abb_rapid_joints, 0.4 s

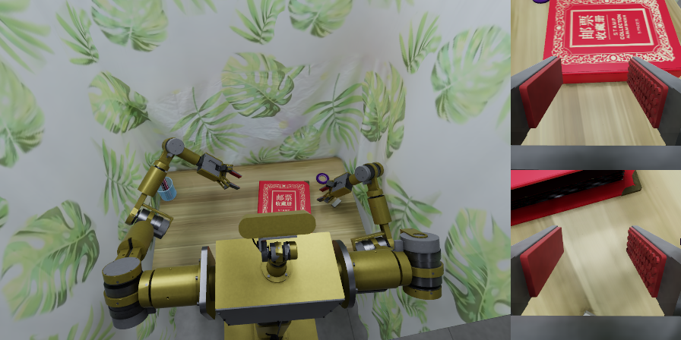R joints 127 -87 80 84 35 -101 134, 494 -305 57, 20 46 -87, 91 -41 0, 52. L joints -138 -82 125 -75 -75 88 59, 512 105 210, -13 -73 -67, -98 18 0, 53. Camera -193 46 1306, 57 -2 -82, -7 -100 -3
T_ROB_R: MoveAbsJ [127.4,-87.0,79.8,84.3,34.6,-101.0,134.1], vmax, fine, tool0;
T_ROB_R: g_MoveTo 52.3;
T_ROB_L: MoveAbsJ [-137.6,-82.2,125.5,-74.9,-75.2,87.6,59.2], vmax, fine, tool0;
T_ROB_L: g_MoveTo 53.4;

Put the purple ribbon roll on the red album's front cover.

T_ROB_R: MoveAbsJ [132.8,-86.9,77.8,77.1,34.0,-100.9,133.3], vmax, fine, tool0;
T_ROB_R: g_MoveTo 64.5;
T_ROB_L: g_MoveTo 55.4;
